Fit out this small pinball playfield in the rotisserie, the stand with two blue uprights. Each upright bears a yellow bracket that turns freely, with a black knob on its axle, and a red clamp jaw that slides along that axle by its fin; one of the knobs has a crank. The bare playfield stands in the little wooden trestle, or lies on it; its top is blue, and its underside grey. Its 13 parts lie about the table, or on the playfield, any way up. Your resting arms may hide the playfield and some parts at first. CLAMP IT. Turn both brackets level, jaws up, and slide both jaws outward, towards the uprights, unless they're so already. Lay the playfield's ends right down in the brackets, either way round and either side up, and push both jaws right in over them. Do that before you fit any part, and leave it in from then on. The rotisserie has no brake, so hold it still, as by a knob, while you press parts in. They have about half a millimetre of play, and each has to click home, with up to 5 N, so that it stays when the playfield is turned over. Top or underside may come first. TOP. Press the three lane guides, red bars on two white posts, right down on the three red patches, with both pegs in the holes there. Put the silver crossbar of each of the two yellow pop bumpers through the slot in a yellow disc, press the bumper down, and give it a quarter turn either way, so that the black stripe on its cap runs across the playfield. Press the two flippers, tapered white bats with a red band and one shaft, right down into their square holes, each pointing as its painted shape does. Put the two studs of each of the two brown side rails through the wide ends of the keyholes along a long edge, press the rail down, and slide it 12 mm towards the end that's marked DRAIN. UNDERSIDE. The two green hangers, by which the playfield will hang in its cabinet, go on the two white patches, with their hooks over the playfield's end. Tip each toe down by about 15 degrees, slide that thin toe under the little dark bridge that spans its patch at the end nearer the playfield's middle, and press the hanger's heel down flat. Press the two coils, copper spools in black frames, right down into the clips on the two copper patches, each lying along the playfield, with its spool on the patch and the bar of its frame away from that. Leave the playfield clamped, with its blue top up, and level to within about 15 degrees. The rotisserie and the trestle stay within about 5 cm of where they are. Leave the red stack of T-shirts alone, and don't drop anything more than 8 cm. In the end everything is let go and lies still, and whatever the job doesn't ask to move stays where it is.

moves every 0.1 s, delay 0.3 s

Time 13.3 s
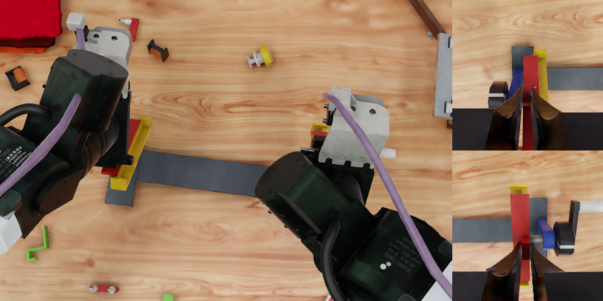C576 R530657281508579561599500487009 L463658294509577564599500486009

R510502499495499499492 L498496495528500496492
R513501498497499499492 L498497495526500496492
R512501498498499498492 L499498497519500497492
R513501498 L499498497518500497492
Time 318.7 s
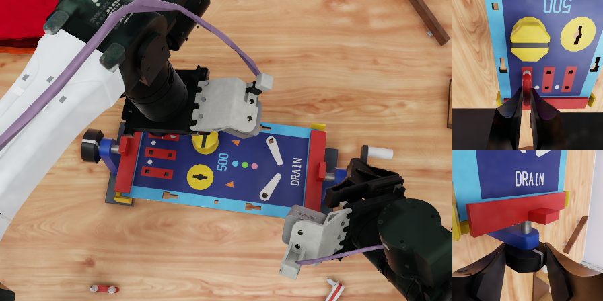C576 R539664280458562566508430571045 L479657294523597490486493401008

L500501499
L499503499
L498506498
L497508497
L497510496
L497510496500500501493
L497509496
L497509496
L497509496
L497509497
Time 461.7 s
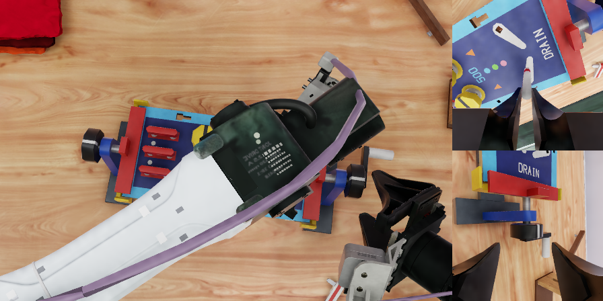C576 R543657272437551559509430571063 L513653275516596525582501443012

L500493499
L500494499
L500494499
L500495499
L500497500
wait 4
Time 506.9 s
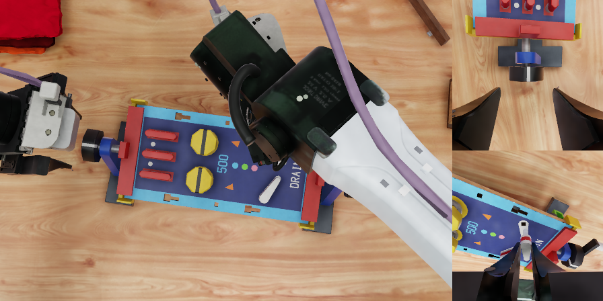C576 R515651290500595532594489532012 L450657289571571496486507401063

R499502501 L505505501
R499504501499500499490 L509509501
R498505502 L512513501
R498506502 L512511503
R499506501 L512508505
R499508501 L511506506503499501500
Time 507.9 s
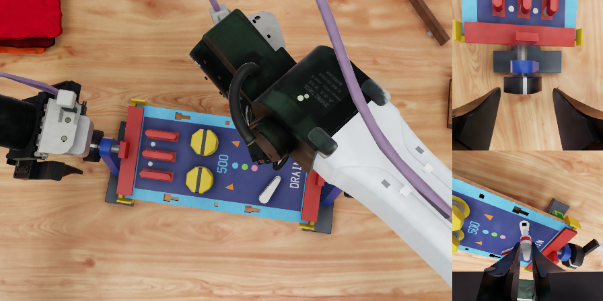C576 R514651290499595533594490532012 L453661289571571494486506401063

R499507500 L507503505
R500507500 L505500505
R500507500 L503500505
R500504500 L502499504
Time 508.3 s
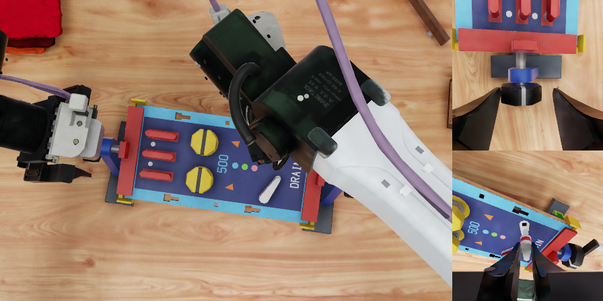C576 R514651290499595533594490532012 L455663288571571494486506401063

L502499503
L502499503
L502499503
L502499502
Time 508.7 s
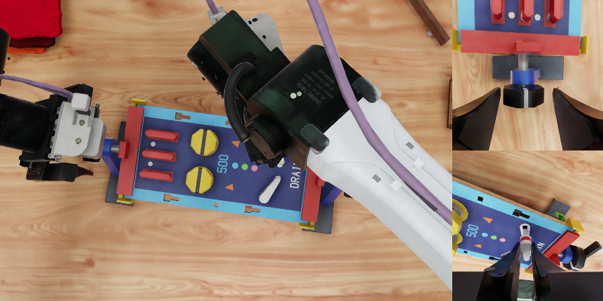C576 R514653290500595531594489532012 L455663289571571495487506401063

L500499502
hold
L498498500
L498498500
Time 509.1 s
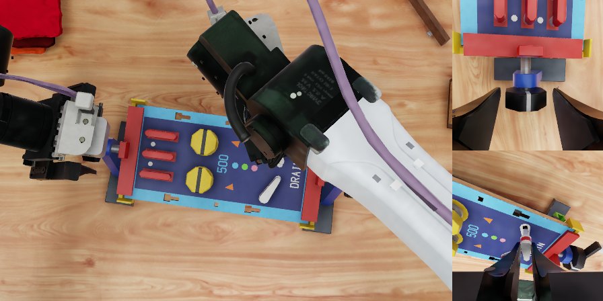C576 R514653290500595532594489532012 L456664289571571496487507401063

L498498500
L499499500
hold
hold
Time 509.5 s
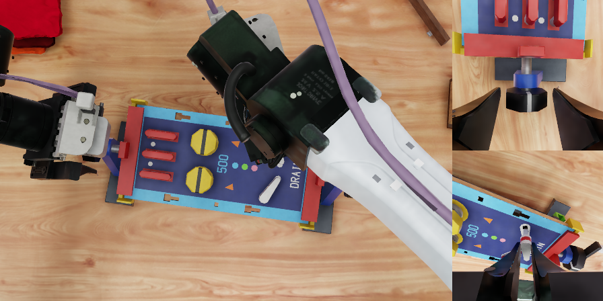C576 R514653290500595532594489532012 L456663289570571496487508401063

hold
hold
L500500500500500500460
L500500500500500500460
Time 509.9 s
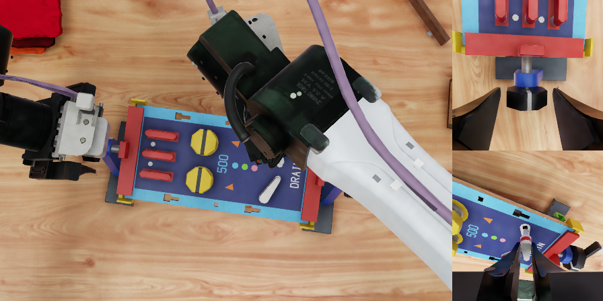C576 R514653290500595532594489532012 L456663289570571496487508401063

L500500500500500500460
L500500499499500500460
L500500499499500500460
L500500499499500500460
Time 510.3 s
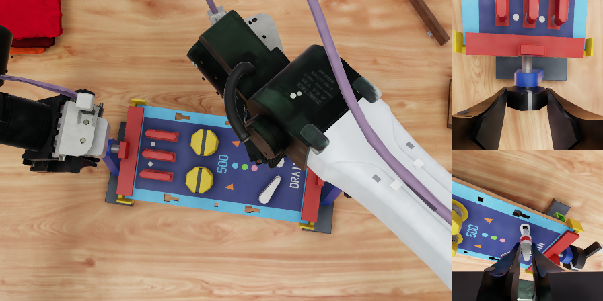C576 R514653290500595532594489532012 L456663290570571497487508401046

R500502500
R500503500499500499490
R500505500
R500506500498500498490
R500508500498500498490
R500509500497500498490
R500510500497500498490
R500510500497500498490
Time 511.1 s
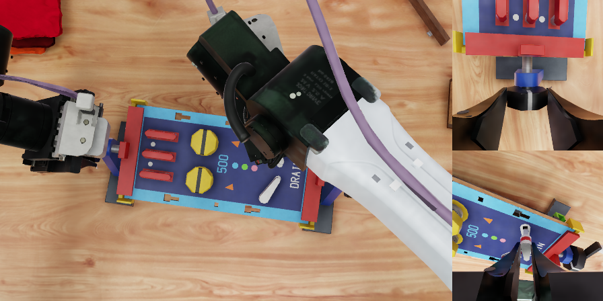C576 R514653290501595531594489532012 L456663290570571497487508401046

R500508500
R500506500
R500506500
R500506500
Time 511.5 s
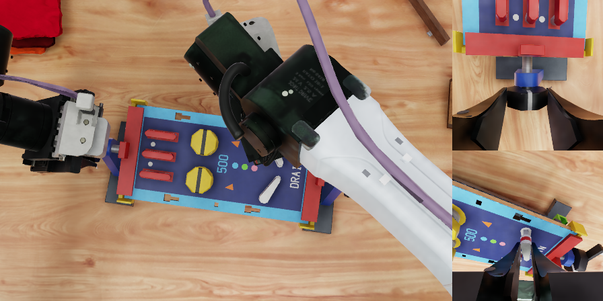C576 R514655290502595530594488533012 L456663290570571497487508401046

R500506500
R500506500
R500505500
R500502499
R500499498
R500498498
R501498498
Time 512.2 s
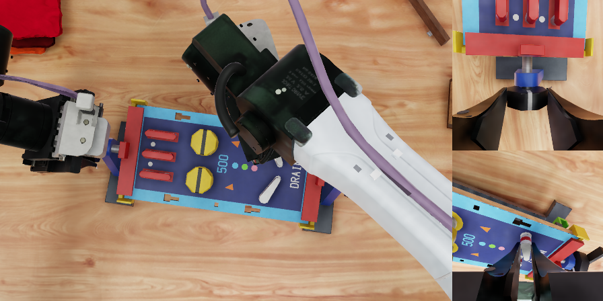C576 R514657291504596529594487533012 L456663290570571497487508401046

R501498499
R501498499
R501498499
R501498498
R500498498
R500498498
R501500499
R501502499
R502505499499501500490
R501507499
R502509499
R502511499
R502511499
R501511499
R501511499
R501510498
R501510499
R501510499
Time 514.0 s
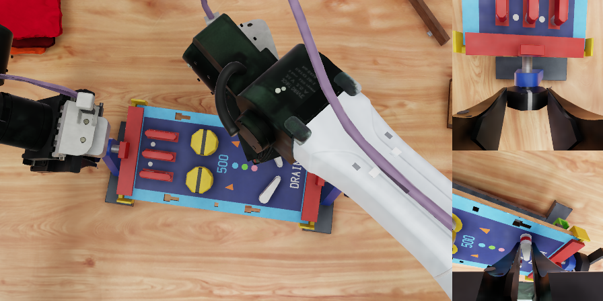C576 R514657291503596529594487532012 L456663290570571496487508401046

R501510498
R501509498
R501509498
R501509498
R502509498
R502509499
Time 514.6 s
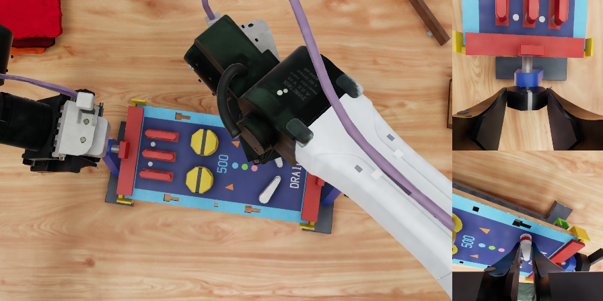C576 R514657291503596529594487532012 L456663290570571496487508401046

R501509499
R501509498498500498490
R501509498498500498490
R501506499
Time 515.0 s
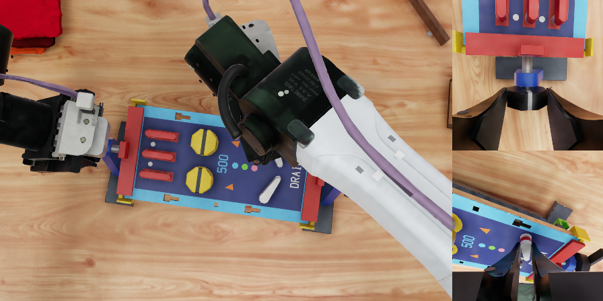C576 R514657291502595530594488532012 L456663290570571496487508401046

R501504500500500499490
R500501500
R499498500502499499490
R500498500502500499518
R501499501502500499518
R501499501502500500516
R500495504503500500500
R499493505504500500500
R499493505504500500500
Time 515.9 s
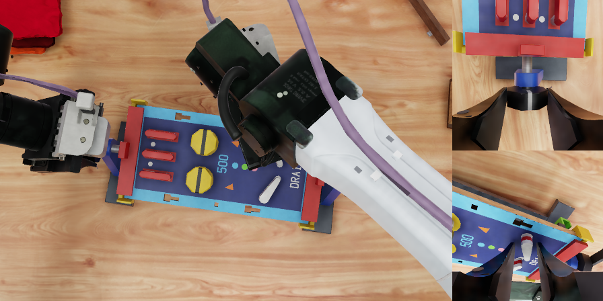C576 R514659290503596528594488533028 L456663290570571496487508401046

R499493505504500500500
R499487504504500500500
R498482502504500500500
R498476501504500500500
R498471500504500500500
R500472501504501500500
R502475500503501500500
R503478499
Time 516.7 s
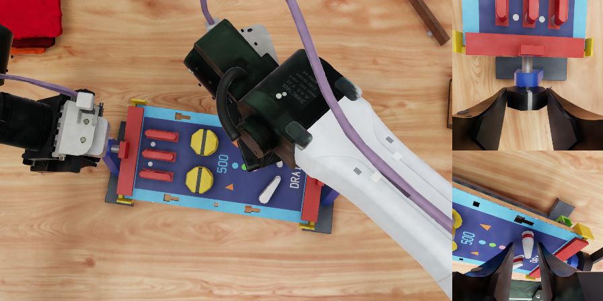C576 R513656290502596529593488534028 L456663290570571496487508401046

R503478499
R502477499503501500500
R501477499503501500500
R501478499503501500500
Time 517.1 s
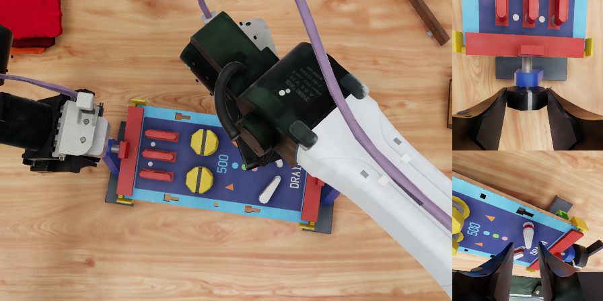C576 R514652289502596528593488534028 L456663290570571496487508401046

R501481499503502500500
R502485500503502500500
R502488500503502499500
R501488501503502500500
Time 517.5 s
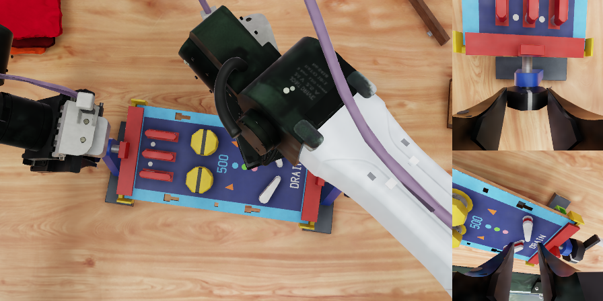C576 R513650289501596529593488534028 L456663290570571496487508401046

R501488502503502500500 L500500500496500500490
R501488502503502500500 L500500500492500501490
R501489502503502500500 L500500500488500501490
R501493501 L500500499487500502490
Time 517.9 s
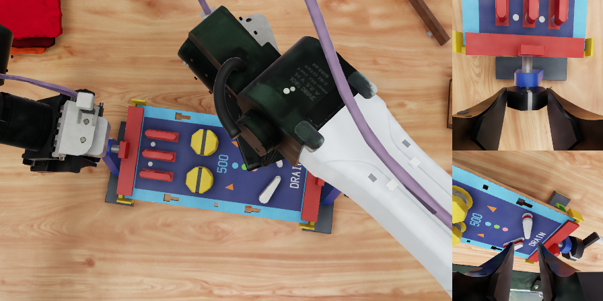C576 R514649288502596528593488534028 L456663290570571496487508401046

R501497500 L500500499487500502490
R501498500 L500500499487500502490
L500500499490500501490
L500500499494500501490
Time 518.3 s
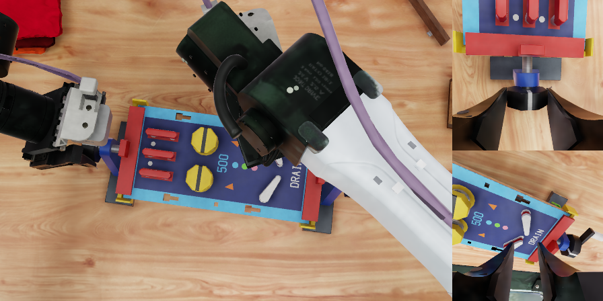C576 R514647289503595530594487532028 L456663289569571487487495401046

L500500499
hold
hold
hold
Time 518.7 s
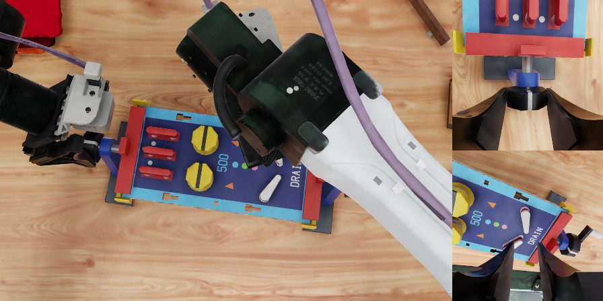C576 R514647289503595530594487532028 L456663289568571482487488402046

hold
hold
hold
hold
hold
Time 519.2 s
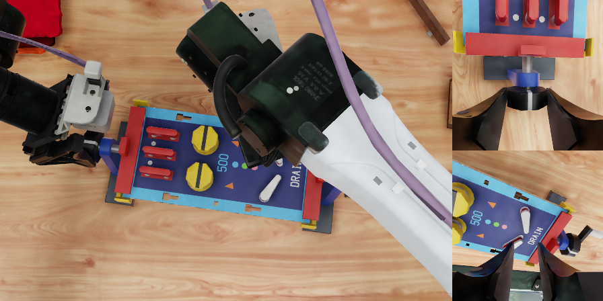C576 R514647289503595530594487532028 L456663289568571482487487402046

R510501511501499502500
R521503521501498503500
R529505529501497504500
R536510533499496504500
R534514532498494504500
R529517530497492504500
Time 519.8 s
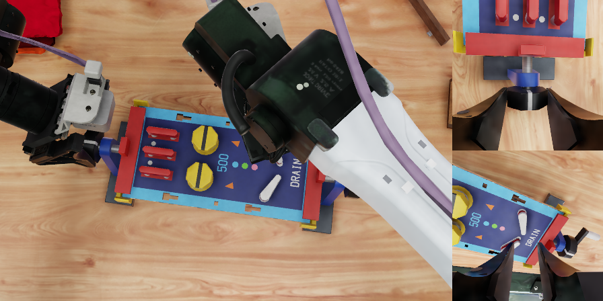C576 R520645294501594533595488530028 L456663289568571482487487402046

R528517529497492505500
R528518530497492505500
R528520531497492505500
R527522532497491505500
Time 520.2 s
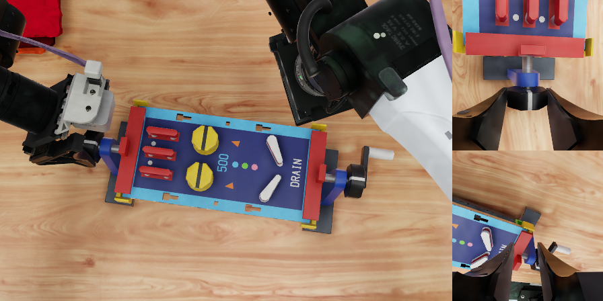C576 R529646303498594533595491531028 L456663289568571482487487402046

R526525534497491505500
R524525536497491505500
R524525538499491506500
R524525538501491506500
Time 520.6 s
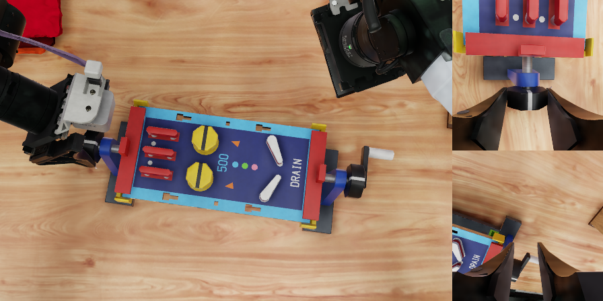C576 R540647312495594533594494533028 L456663289568571482487487402046

R524526536501491506500
R524528537502491505500
R524530539503492505500
R524531538504492505500
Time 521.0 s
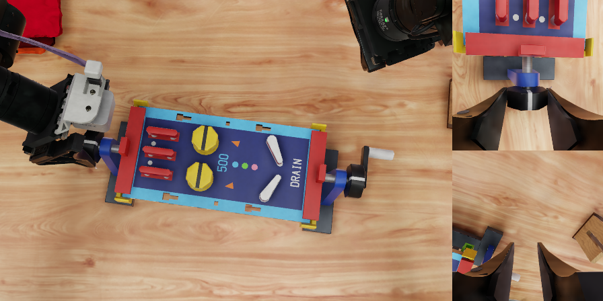C576 R551652322491594533593496536028 L456663289568571482487487402046

R524532538504492505500
R525531539505492505500
R524531540506492506500
R525532539506492506500
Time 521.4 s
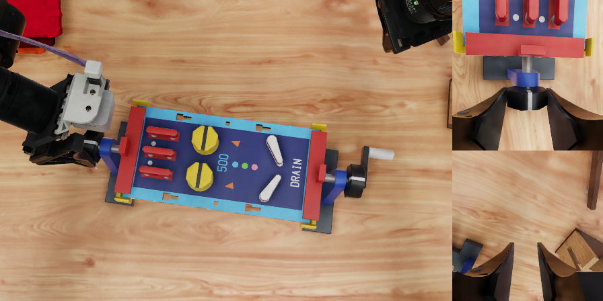C576 R559657330488593535592497538028 L456663289568571482487487402046

R525532539505492506500
R523530537505492505500
R515525529504492505500
R511524523503493505500
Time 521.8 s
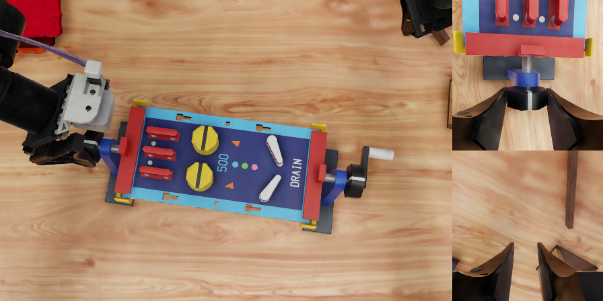C576 R569662339485591539591497541028 L456663289568571482487487402046

R508522520503493505500
R508521521503493505500
R509523519502494504500
R508524516501495504500
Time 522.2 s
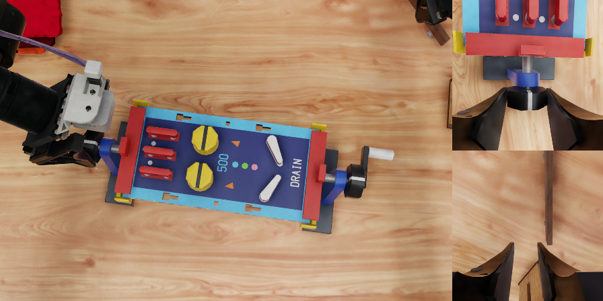C576 R574666346483589542590497543028 L456663289568571482487487402046

R506523512501495504500
R504522510501495505500
R504520511501495505500
R505521512501496505500
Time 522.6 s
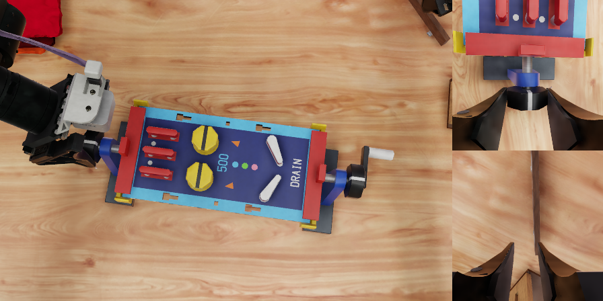C576 R577668350482588544589496545028 L456663289568571482487487402046

R505522512501496504500
R502522508499496504500
R500520507499496504500
R499517506500496504500
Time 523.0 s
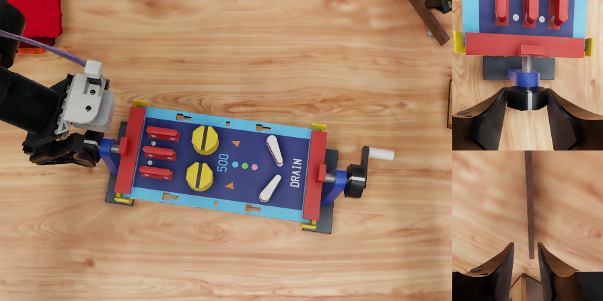C576 R579668352481587545589496545028 L456663289568571482487487402046

R498518502499496504500
R498519501498497504500
R498519501498497504500
R499519501498497504500
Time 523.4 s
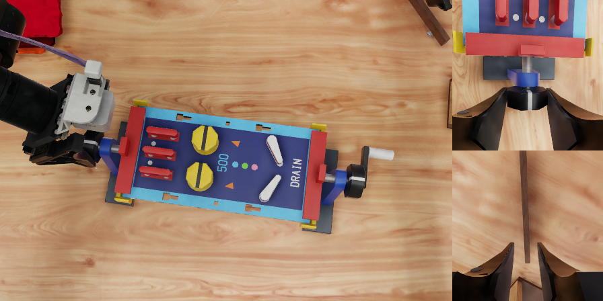C576 R579669354481587546589495546028 L456663289568571482487487402046

R500516500498498503500
R500510500
R499502500
R498499501
